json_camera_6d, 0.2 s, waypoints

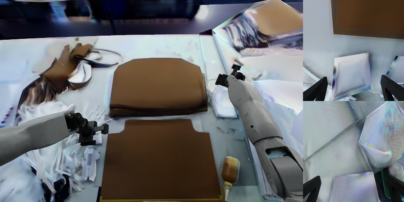R 470 -113 937, 25 -6 97, 91 35 -22, 89. L -297 191 784, 12 53 84, 9 84 -54, 70. Base. Head 0 58. Camera 812, -1 -53 -85
{"right": {"position": [0.470, -0.113, 0.937], "rotation": [0.326, -0.935, -0.142, 0.910, 0.351, -0.219], "gripper": 0.089}, "left": {"position": [-0.297, 0.191, 0.784], "rotation": [0.989, -0.142, -0.048, 0.095, 0.838, -0.538], "gripper": 0.070}, "base": [0.000, 0.000, 0.000], "head": [0.000, 1.007]}

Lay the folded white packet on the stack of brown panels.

{"right": {"position": [0.470, -0.113, 0.937], "rotation": [0.326, -0.934, -0.143, 0.910, 0.351, -0.219], "gripper": 0.090}, "left": {"position": [-0.298, 0.162, 0.753], "rotation": [0.988, -0.144, -0.051, 0.096, 0.845, -0.527], "gripper": 0.072}, "base": [0.000, 0.000, 0.000], "head": [0.000, 1.007]}
